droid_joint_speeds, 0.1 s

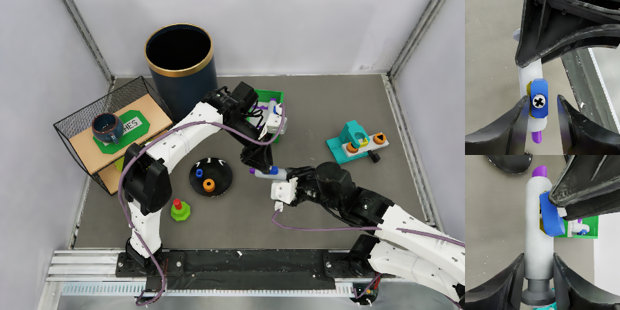R joints 50 46 33 -15 -3 -55, 207 -95 183, 52 71 -48, 72 -6 69, 32. L joints -39 111 103 -66 61 49, 226 -44 215, -45 -77 -46, -88 32 34, 34. Camera -157 31 965, 48 3 -87, 1 -100 -3

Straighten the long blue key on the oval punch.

[0.00, 0.00, 0.00, 0.00, 0.00, 0.00, 1.00, 0.00, 0.01, 0.04, -0.02, 0.00, 0.01, 0.61]
